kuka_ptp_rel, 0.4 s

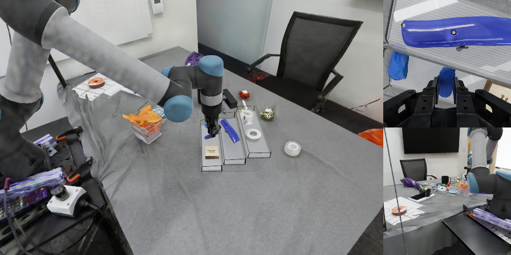R joints -215 -48 88 -131 -90 -16, 643 -278 49, 1 -1 -100, -32 -95 0, 18. Camera 264 -727 611, 40 62 -67, 81 -58 -6

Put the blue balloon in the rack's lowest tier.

PTP_REL {A1 0.01, A2 -0.23, A3 0.34, A4 -0.06, A5 -0.02, A6 1.33}
GRIP(0.0)
